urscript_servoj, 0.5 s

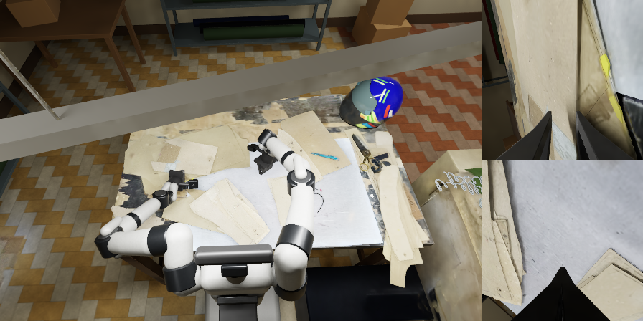R joints -75 14 -77 -48 48 66 -58, 487 -118 92, -22 26 -94, 60 -72 -34, 0. L joints -31 65 -55 -102 -23 13 -3, 529 264 46, 80 -19 -56, -55 11 -83, 21. Camera -160 -24 1204, 54 0 -84, -4 -100 -2
servoj([-1.3138, 0.2434, -1.3366, -0.8400, 0.8415, 1.1532, -1.0053]) # right
rq_move(255) # right
servoj([-0.5401, 1.1363, -0.9550, -1.7874, -0.4021, 0.2356, -0.0495]) # left
rq_move(194) # left

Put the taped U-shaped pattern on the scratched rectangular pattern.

servoj([-0.6285, 1.3724, -1.0301, -2.0259, -0.2997, 0.2869, -0.0279]) # left
rq_move(192) # left
